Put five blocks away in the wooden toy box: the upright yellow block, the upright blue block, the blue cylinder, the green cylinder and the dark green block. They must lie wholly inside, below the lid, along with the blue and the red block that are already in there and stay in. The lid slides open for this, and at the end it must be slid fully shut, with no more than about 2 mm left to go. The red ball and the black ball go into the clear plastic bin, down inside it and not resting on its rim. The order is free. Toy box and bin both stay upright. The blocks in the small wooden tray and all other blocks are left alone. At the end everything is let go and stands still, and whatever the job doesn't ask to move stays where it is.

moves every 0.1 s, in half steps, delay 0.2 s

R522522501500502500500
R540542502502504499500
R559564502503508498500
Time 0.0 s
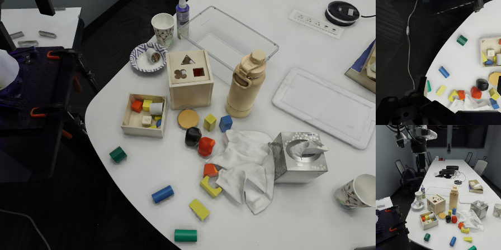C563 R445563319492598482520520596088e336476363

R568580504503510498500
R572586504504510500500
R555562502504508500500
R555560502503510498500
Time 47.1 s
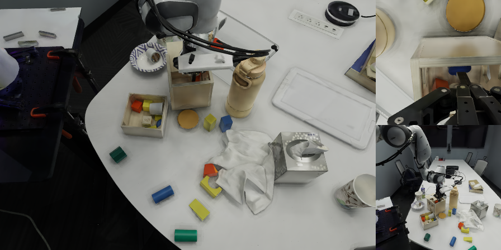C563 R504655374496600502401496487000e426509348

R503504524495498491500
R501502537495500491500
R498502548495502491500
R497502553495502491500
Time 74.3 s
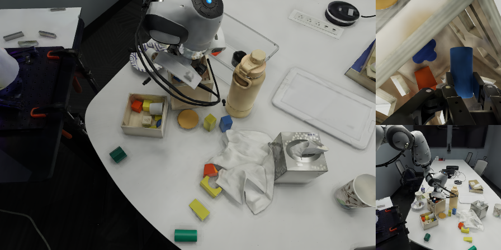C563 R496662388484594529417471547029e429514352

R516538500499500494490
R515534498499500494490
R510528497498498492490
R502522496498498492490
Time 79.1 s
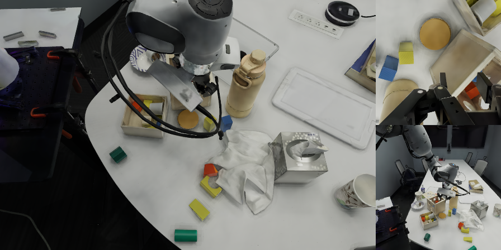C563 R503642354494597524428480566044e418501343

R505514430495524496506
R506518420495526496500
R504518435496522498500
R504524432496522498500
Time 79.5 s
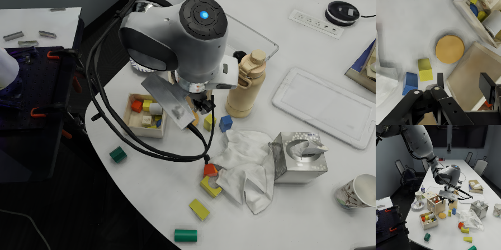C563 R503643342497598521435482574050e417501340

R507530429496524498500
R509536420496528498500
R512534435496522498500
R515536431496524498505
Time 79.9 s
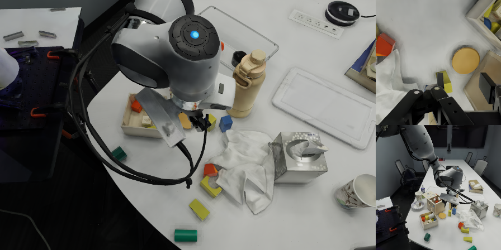C563 R501645330499598518443485581050e417502338

R519536426496524498505
R520540416496528498500
R521536429496522498500
R519540426496524498500
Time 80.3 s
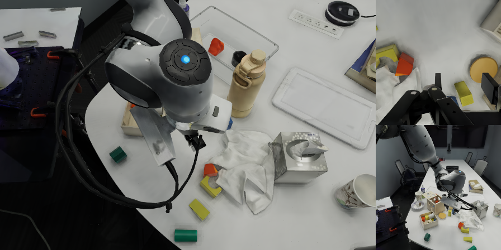C563 R500648319500599514452488587055e417504336

R520542423495524499500
R519544414495526499500
R520540428496522498500
R521542425496522498500
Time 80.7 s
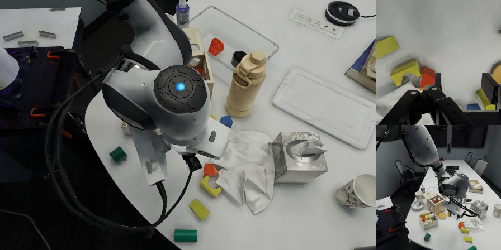C563 R500652308501599511462490592055e419507333

R520544421495522499500
R520548412495524499500
R522544427495520499500
R521546425496520498500
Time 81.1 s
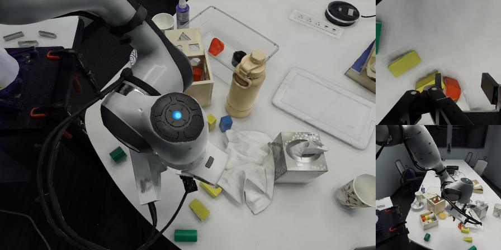C563 R499655296502600508472493596055e420511330

R520548421496520500500
R520550412496522500500
R519544426497518499500
R516548425498518501500
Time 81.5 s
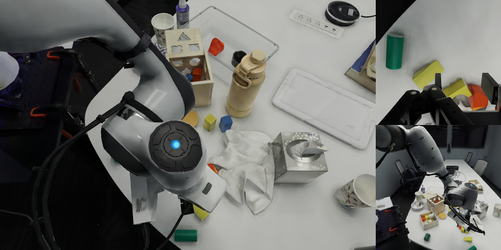C563 R499660285502600505482496598055e422517327

R516548428498518501500
R516548428498516501500
R513546436499514503500
R516538456501510502500
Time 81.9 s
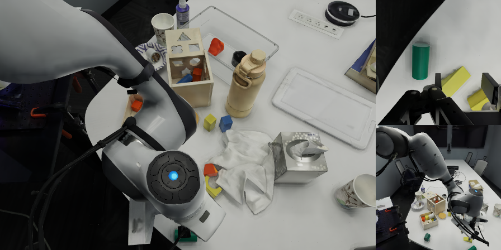C563 R499664273503600502491499600055e423523323

R515536466502508503500
R515534475502506503500
R514532476502506503500
R513530478501506502500
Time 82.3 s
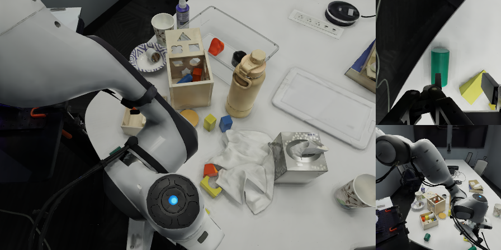C563 R499668266502600500496500600055e424529320

R512528481
R510528482
R511526484504504502500
R511526484
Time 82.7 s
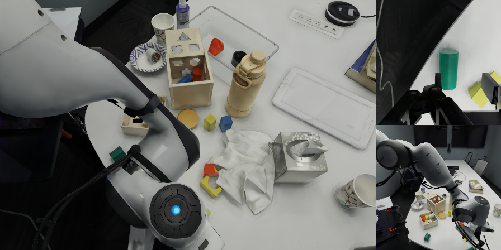C563 R499671262502600499498501600055e425532319

R511524487
R512520493
R511518498
R510514501
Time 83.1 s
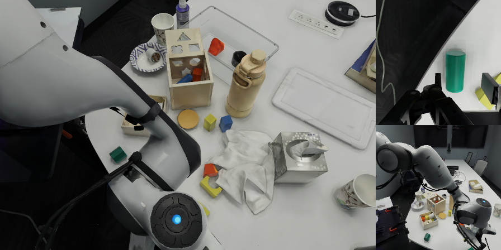C563 R499672260501600499499501600055e425535318

R509514504
R508512502
R507508500
R504506500
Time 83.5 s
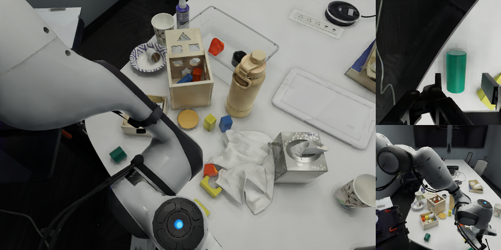C563 R500673260501600501501499600055e425537318

hold
hold
hold
R497496499
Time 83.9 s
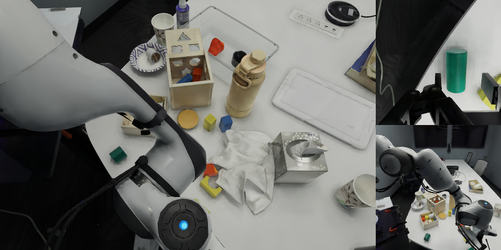C563 R501675260501600501500499600055e426539318

R496496500
R497496502
R498496504
R498496504
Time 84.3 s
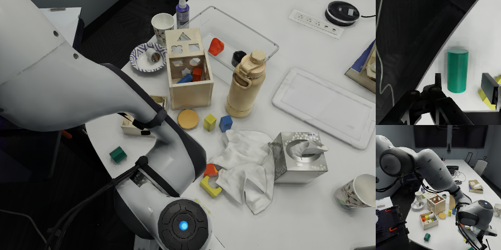C563 R501675259501600501500499600055e426539318

R498496504
R498496504
R503512498
R509528495
R509538495
R510544494
R509544492
R509540492
R509532492
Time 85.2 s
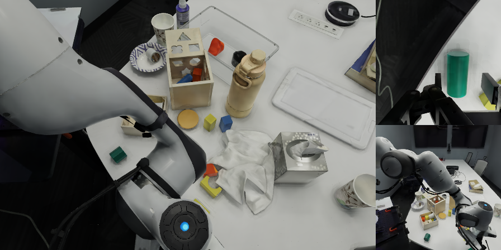C563 R500678260500600501499499600055e426541318

R509526492
R506520494
R502514496
R504512495
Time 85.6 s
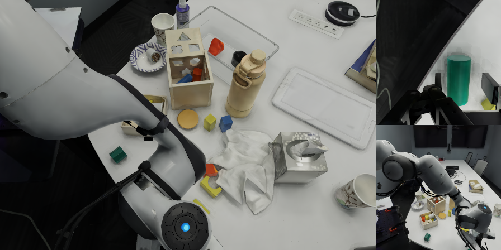C563 R500681260499600501499499600055e427544318

R504510495
R504510495498502497460
R504510495498502497460
R504510495498502497460
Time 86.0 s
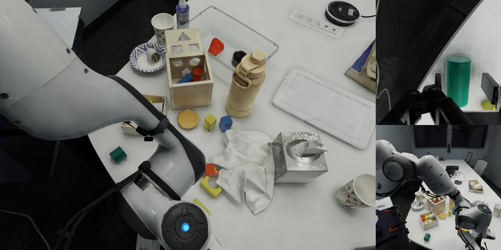C563 R500682260499600502499498600053e427544318

R504510495498502497460
R506510494498502497469
R506510494498502497471
R505510497498502497471
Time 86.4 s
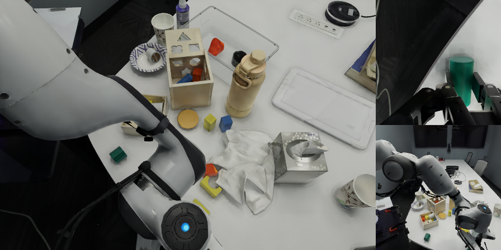C563 R500682260499600501499499600029e427544318

R503510498498502497471
R503510501
R499510503
R498510504
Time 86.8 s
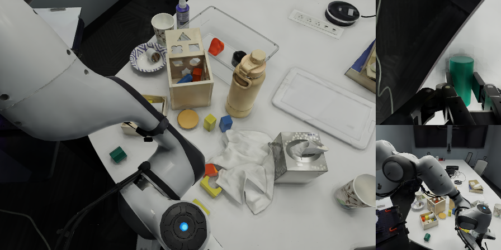C563 R500682259501600500499500600029e427544318

R498510504
R490490518
R479472531501498502490
R475458556503492501490
R474444582504488502490
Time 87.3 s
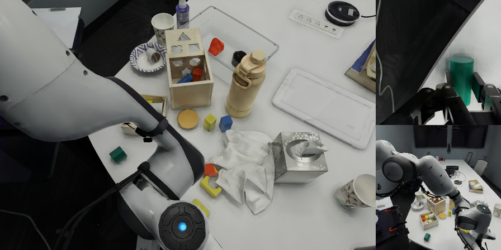C563 R501682259502600500500500600029e427544318

R477440579505486504490
R474428585503482505490
R469422586500478504490
R463418591500476504490
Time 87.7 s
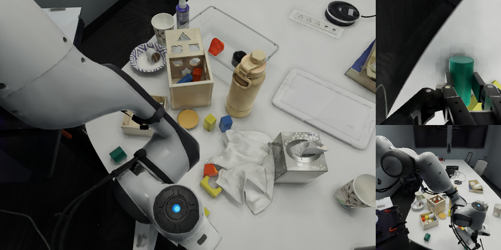C563 R500680268503600502498498600029e427538319

R466428571500480504490
R464428572500480504490
R463428575500476504490
R462428585500474504490
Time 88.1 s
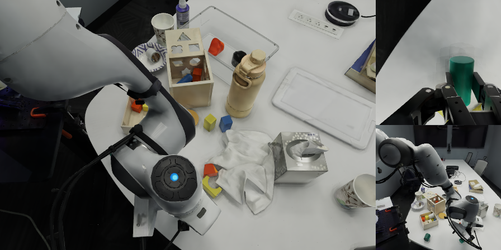C563 R498675279503600503491497600029e426529323

R468434568500478504490
R468434572500478504490
R468432575500476504490
R468430584499472503490
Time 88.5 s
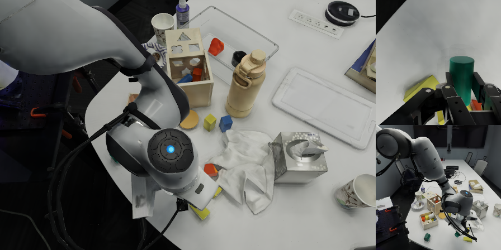C563 R496671290502600505483496599029e425522327

R470436564498476504490
R470436567498476504490
R470434571498474504490
R472432582499472503490
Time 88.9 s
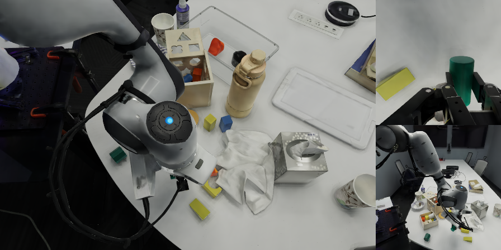C563 R495667301501600506475494597029e424516331

R472440563499476503490
R473438565499476503490
R472438567498474504490
R474436578498472504490
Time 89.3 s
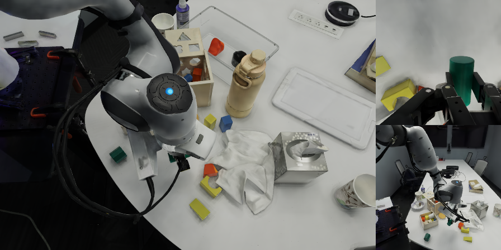C563 R494662312500600508466493594029e422510335

R476442561498476504490
R476440565498476504490
R474440566499474505490
R475438575499470505490
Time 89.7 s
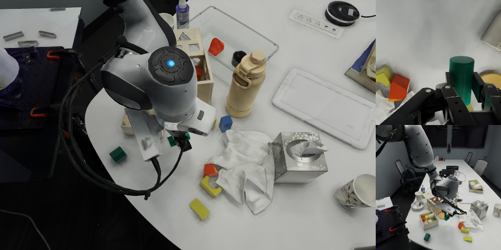C563 R494658324499600508457492590029e421506339

R474444557499476505490
R473442560499476505490
R473440565500474507490
R472438575498472508490
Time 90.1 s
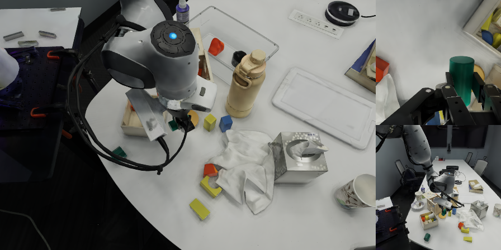C563 R494655335499600509449492586029e419503342

R473444556498476508490
R473444560496476509490
R474444562496476509490
R475442573496474509490
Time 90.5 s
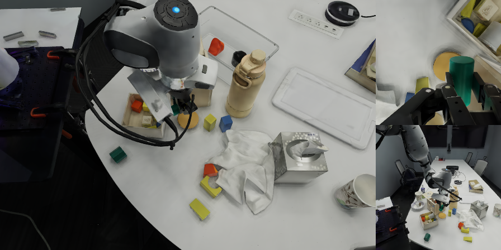C563 R494651346498599510441491580029e418500346

R475448552496478509490
R477446555496480509490
R478446557496480509490
R481444569496478509490
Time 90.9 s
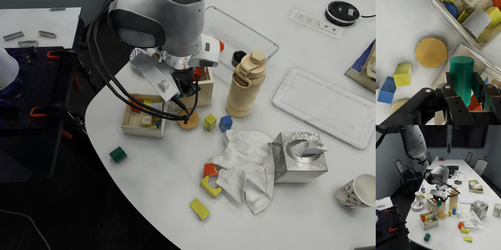C563 R495647357497599511434489575029e417498350

R479450552495480508490
R485452553495482508490
R487454549493482509490
R490456550493484509490
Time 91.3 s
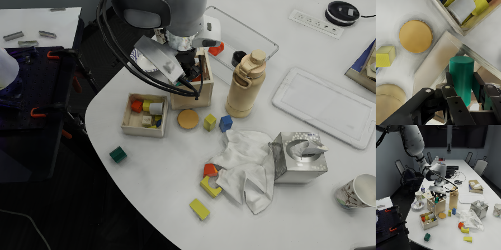C563 R495644369495599512429488569029e416496353

R492456546493486509490
R491460528492490507490
R492468518492492507490
R490472511492492507490
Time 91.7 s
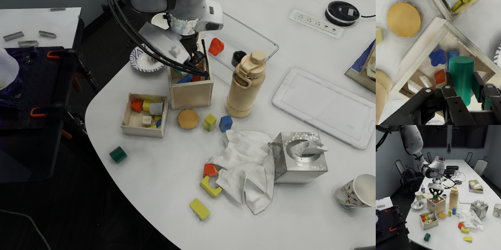C563 R496642378494599513424487564029e416496356

R490476511492492507490
R492478510492494507490
R492480510492494507490
R492482510492494507490
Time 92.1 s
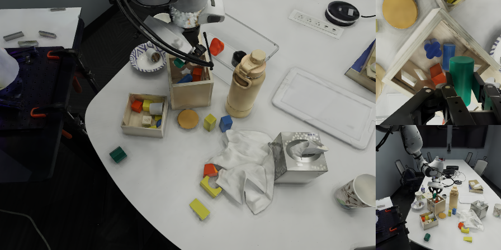C563 R496641382494599512423487562029e416496358

R493484509493494509490
R492486507493494509490
R494486501492496507490
R492486495492496507490
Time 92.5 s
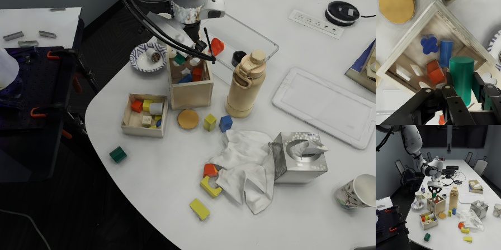C563 R497640385493599512422487561029e416496359

R491484493492496507490
R492482491492498507490
R491482489492498507490
R489482490492498507490
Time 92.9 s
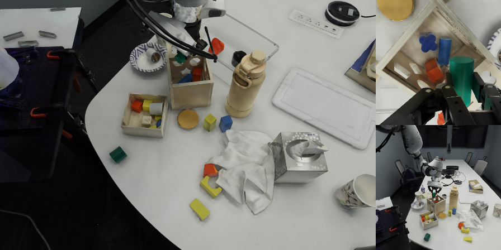C563 R497641386493599512421487560029e417497359

R490484492492498507490
R491486493495498503490
R493488492
R493492492
